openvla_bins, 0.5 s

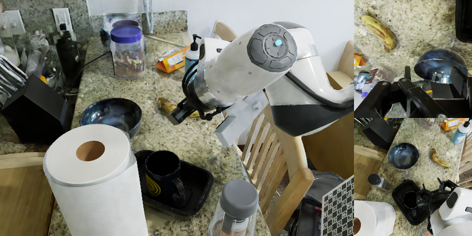R 13 -22 717, -34 21 92, -67 63 -39, 60. Camera 628, 0 -77 -63

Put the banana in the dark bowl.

125 115 175 99 122 103 172
